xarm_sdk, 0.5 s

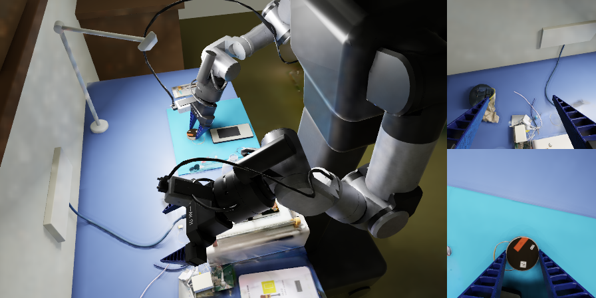R 313 -271 24, 43 12 -90, 26 -97 0, 50. L 438 231 268, 81 -9 -58, -14 -99 -3, 103. Camera 395 538 846, -15 -64 -75, -97 23 0
right.set_servo_cartesian([313.3, -271.2, 24.0, -179.7, -26.2, 14.7])
right.set_gripper_position(409)
left.set_servo_cartesian([438.3, 231.1, 267.6, -176.6, -54.6, -10.6])
left.set_gripper_position(850)

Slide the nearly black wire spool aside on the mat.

right.set_servo_cartesian([320.1, -281.3, 35.9, -179.8, -26.2, 14.7])
right.set_gripper_position(351)
